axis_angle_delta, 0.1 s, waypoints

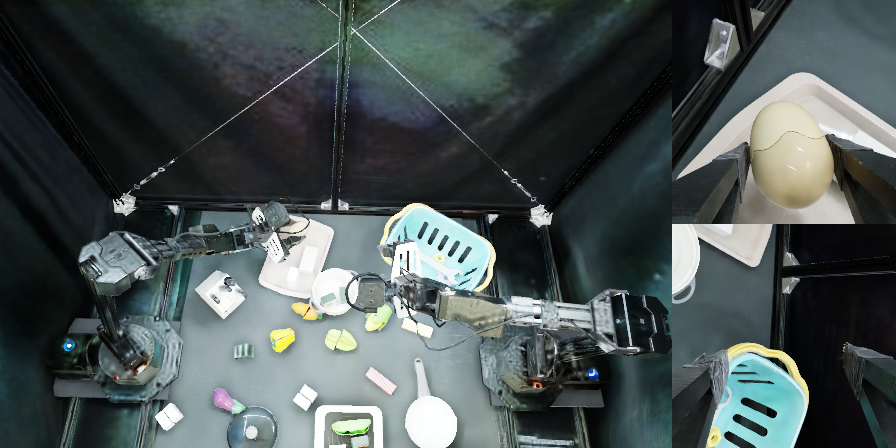R 156 -98 292, 60 42 -68, 73 7 68, 59. L 331 97 67, 42 -75 -51, -87 -49 1, 40. Camera -224 22 1237, 44 -2 -90, 2 -100 3

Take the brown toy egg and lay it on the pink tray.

right position: 0.0 0.0 0.1; rotation: -0.60 0.15 -0.79 0.6; gripper: 6.0
left position: 0.1 0.9 -1.3; rotation: 0.86 0.41 0.29 1.9; gripper: 3.4
